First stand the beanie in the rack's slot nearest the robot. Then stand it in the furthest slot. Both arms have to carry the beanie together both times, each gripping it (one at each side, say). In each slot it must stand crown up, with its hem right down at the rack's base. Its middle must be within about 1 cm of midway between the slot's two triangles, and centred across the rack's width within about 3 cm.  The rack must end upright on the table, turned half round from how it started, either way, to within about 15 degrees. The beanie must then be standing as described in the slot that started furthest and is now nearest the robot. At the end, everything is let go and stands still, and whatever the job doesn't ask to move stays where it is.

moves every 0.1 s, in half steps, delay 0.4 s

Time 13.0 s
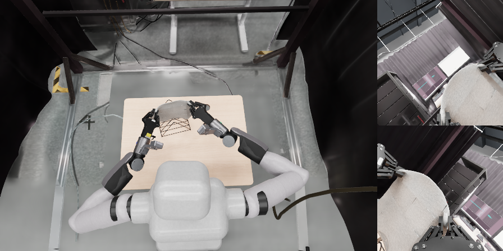C570 R500748370427487567558436551009e612741278 L460749360532484593575564485009e389753236

hold
hold
hold
hold
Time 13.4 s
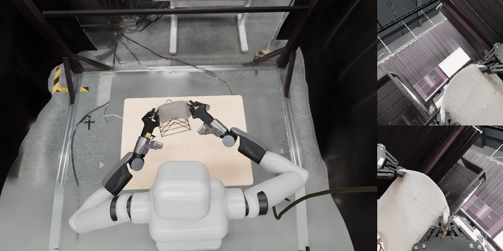C570 R500747370427487567558436551009e612741278 L460748360532483593575564485009e390753236

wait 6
R501506497 L501506497
R501512497 L501512497
R501528497 L501530497
R502540499 L502542496
R500532500 L501534497
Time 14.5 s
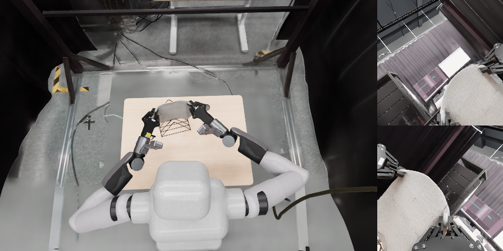C570 R500747370427486567558436550009e612741278 L460747360532483593576564485009e390754236

R500528500 L501528497
R500526500 L501528497
R500532500 L502530499
R500526500 L502526499
